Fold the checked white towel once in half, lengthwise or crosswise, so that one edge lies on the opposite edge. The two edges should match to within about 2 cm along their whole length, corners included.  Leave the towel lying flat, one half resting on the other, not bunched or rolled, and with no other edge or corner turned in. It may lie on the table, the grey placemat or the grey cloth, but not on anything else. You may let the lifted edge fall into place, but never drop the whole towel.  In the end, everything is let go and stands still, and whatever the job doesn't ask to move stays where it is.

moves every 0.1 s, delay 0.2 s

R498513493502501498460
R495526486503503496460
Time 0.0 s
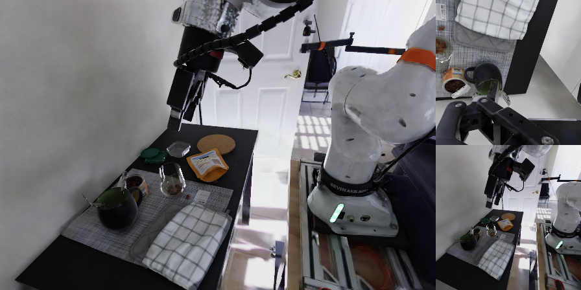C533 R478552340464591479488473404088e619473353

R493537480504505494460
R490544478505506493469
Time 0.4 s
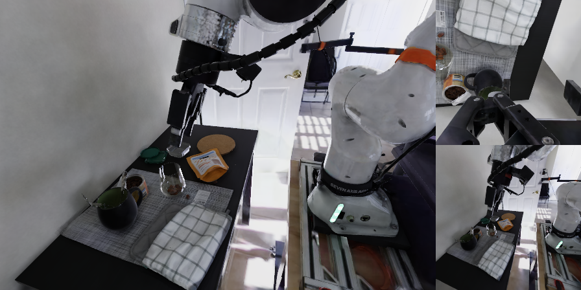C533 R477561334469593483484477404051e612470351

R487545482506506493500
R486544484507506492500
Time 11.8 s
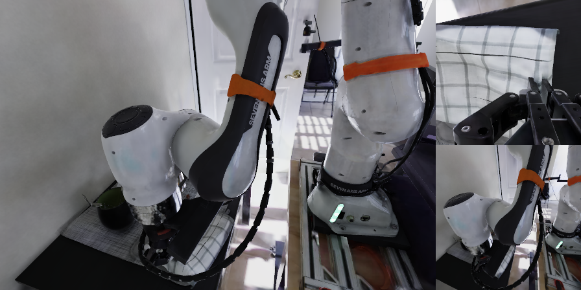C533 R471618314502600496451498413010e544471355

R525476545494498510491
R529478545493498510491
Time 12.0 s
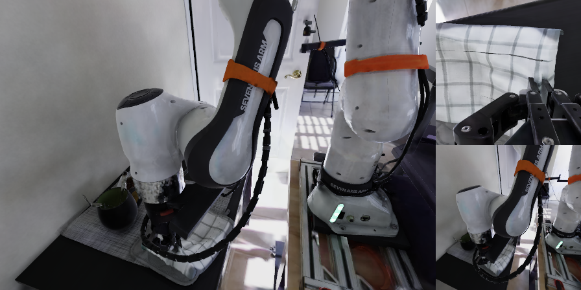C533 R472613320498599488451489414010e552468354

R532485550493498510491
R532491553493498510491
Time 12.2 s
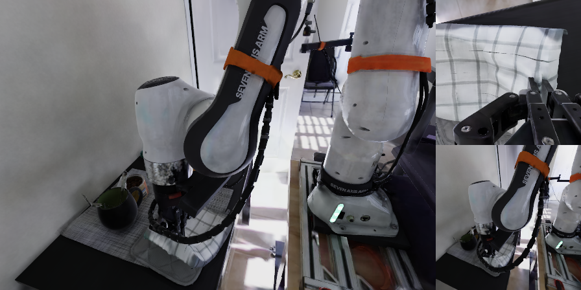C533 R474612324495598482451482415010e557466352

R531495551492498510491
R529504547491498510491
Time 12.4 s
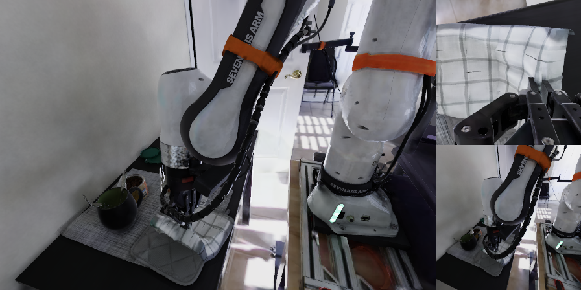C533 R478610332490596476452474416010e565465349

R527511542490497509491
R525514536490497508491
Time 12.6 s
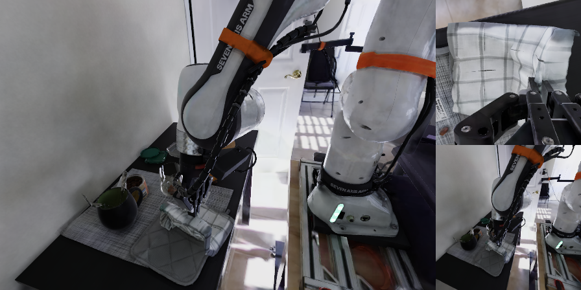C533 R482611340485594471453467418010e567464350

R519511525493497506491
R514514518493498505491
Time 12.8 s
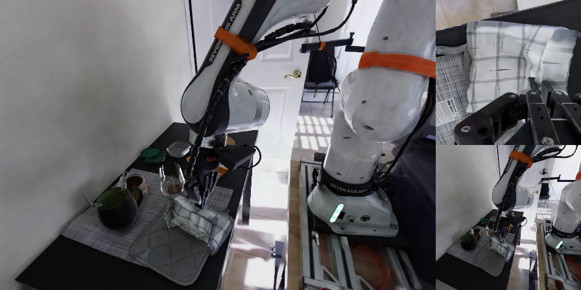C533 R485613344482592467454462420010e567464351

R511516513494498504491
R509517510494498503491
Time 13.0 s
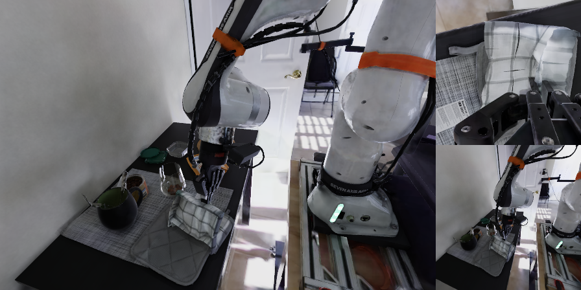C533 R487615348479590463456457421010e566464353

R508517509494498502491
R506515507494498502491
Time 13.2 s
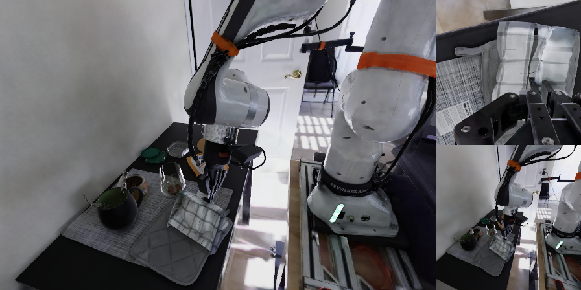C533 R488616350477589461457455422010e565464354

R504513504494498502491
R502511502494498502491
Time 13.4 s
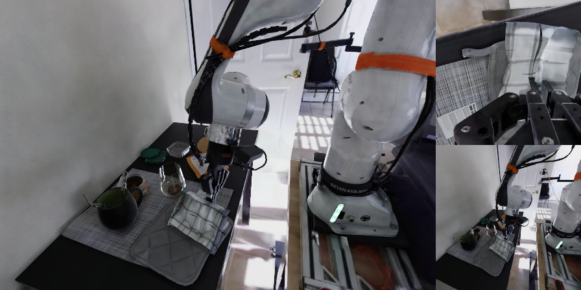C533 R489618352476588460457453423010e563465356

R502510502495498502491
R502510502495498502491
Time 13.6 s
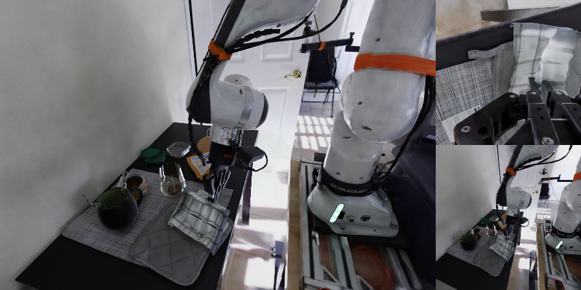C533 R490620353475587457458451424010e561465357

R503511503496498501491
R503510502497499501491
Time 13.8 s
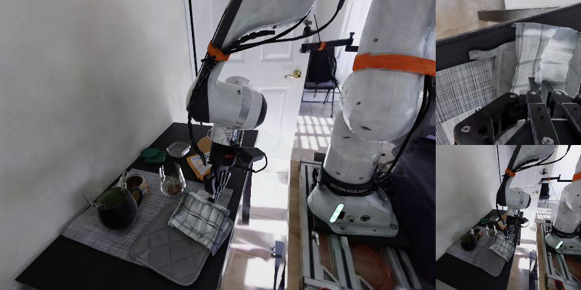C533 R490620353475586456459449424010e560466358

R503509502
R503507501
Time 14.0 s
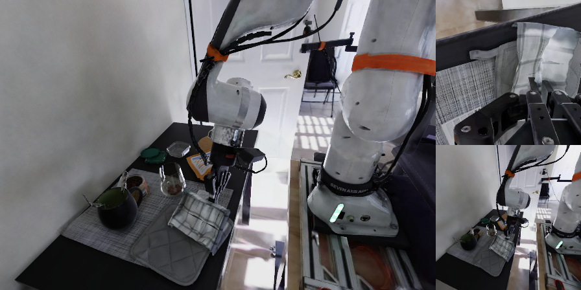C533 R490621353474585454460448425010e559466359

R503507501
R502506501
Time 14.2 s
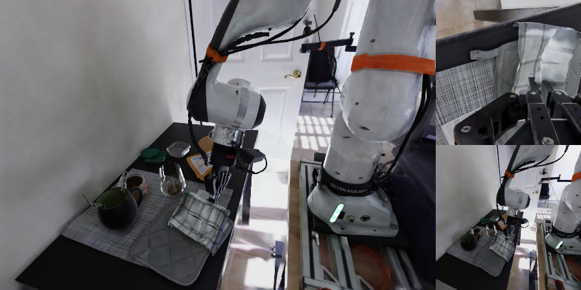C533 R490621353474585454460447425010e558466359

R502506501
R502506501
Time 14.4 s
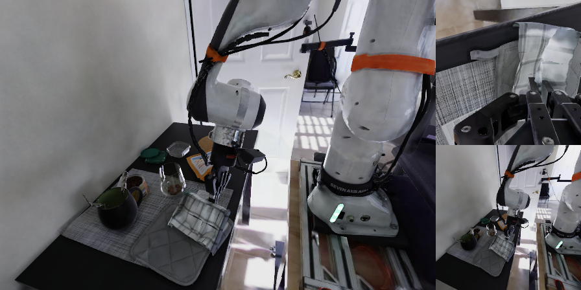C533 R490621353474585454460447425010e558466359

R502506501
R503506503499499499527
R504505504499499499527
R507501509499499499525
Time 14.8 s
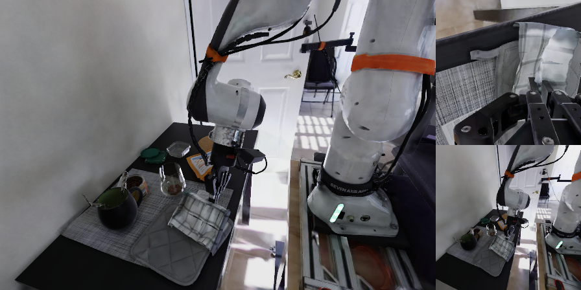C533 R490621353474585454459447425016e558466359

R508495513499499499515
R509479515501498499505
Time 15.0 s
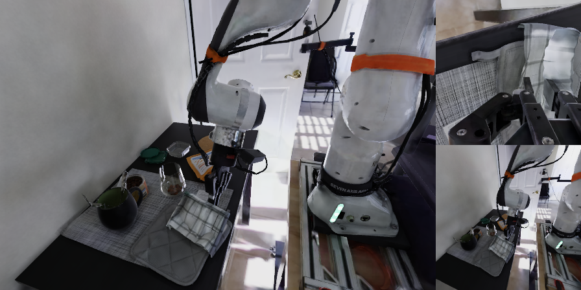C533 R491622354474585454459447426031e558466360

R511465516503499498500
R511443513506499497500
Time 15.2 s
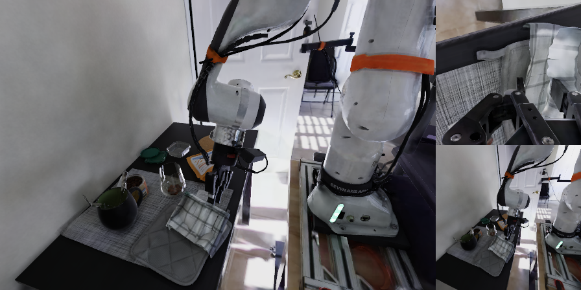C533 R491622356475585454459448425037e559466360

R512426509509500496500
R513439504508500497500
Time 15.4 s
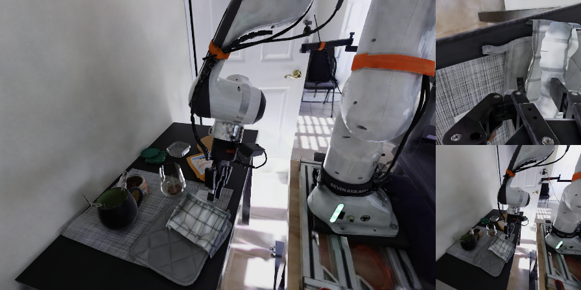C533 R491617359477586455459450424036e565465358

R516459502506501498500
R519482501504501498500
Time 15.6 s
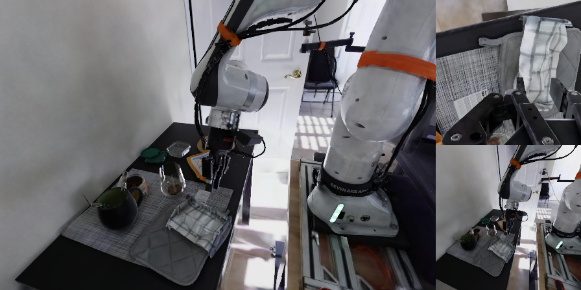C533 R489604359478588459459453422036e578463351

R518496501502500497500
R515501501501500497500
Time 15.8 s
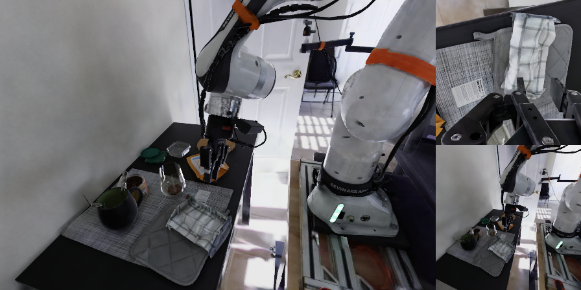C533 R491601359477589461458454422036e583464348

R511501501
R508500501
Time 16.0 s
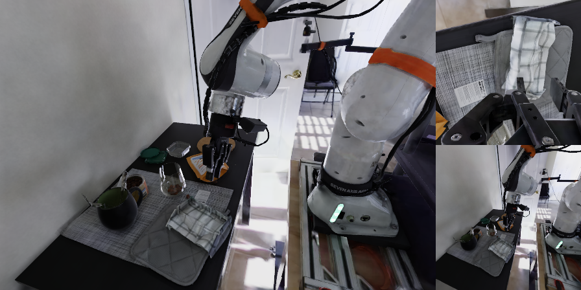C533 R492602359478589461458455421036e584464347

R504498501
R502497500
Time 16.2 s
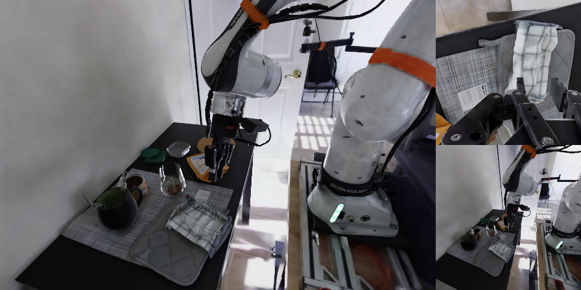C533 R494602360479590461457456421036e585464347

R500498500
hold
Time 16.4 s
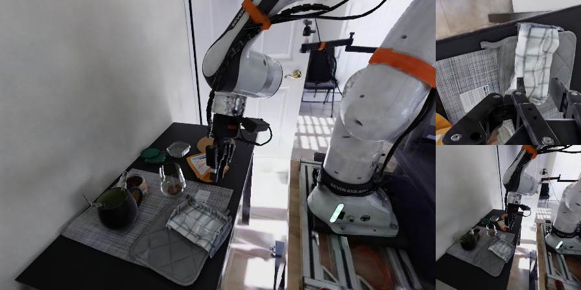C533 R494602360479590461457456421036e585464346

hold
hold
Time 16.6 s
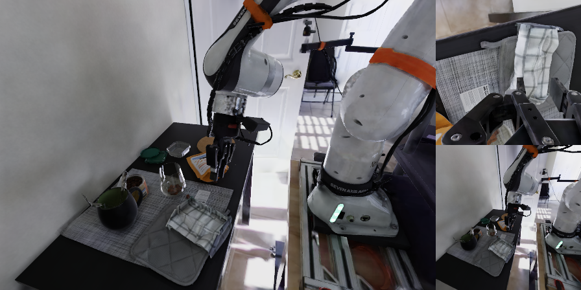C533 R494601360479590461457456421036e586464346

hold
hold
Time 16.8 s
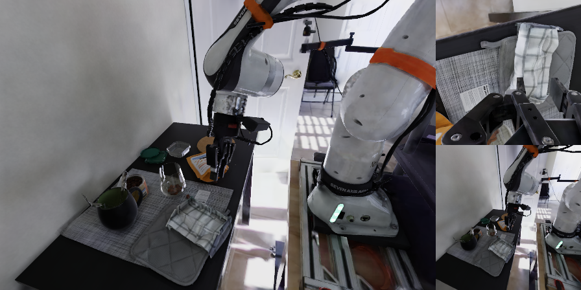C533 R494601360479590461457456421036e586464346

hold
hold
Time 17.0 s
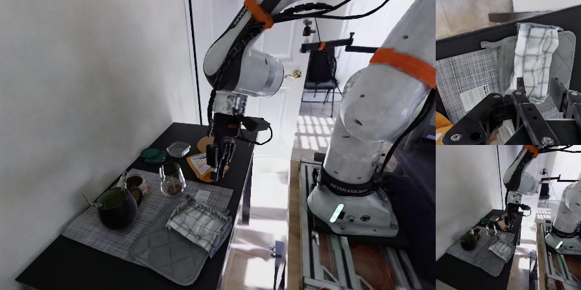C533 R494601360479590461457456421036e586464346

hold
hold
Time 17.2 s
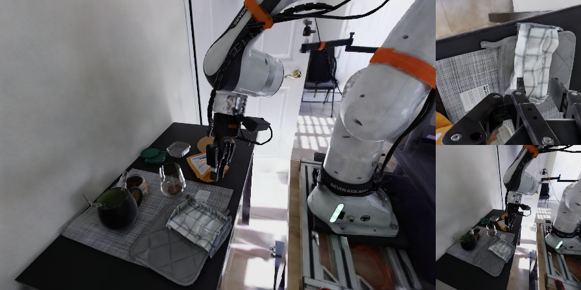C533 R494601360479590461457456421036e586464346

hold
hold
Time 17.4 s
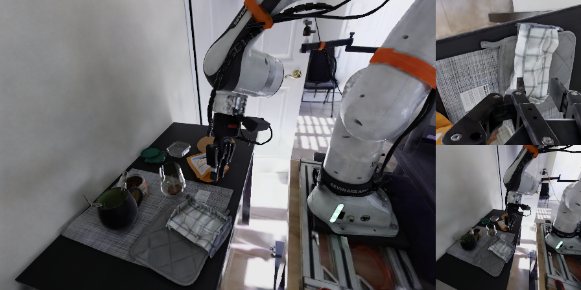C533 R494601360479590461457456421036e586464346

hold
hold
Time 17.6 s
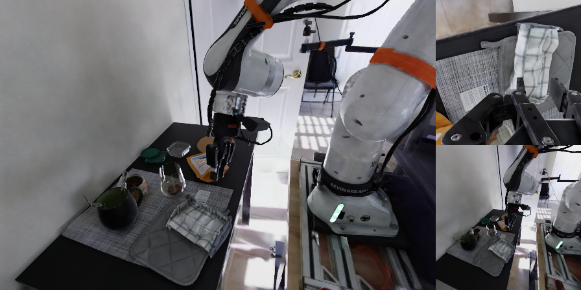C533 R494601360479590461457456421036e586464346

hold
hold
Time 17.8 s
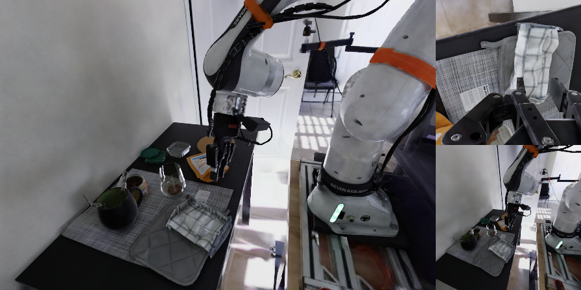C533 R494601360479590461457456421036e586464346

done
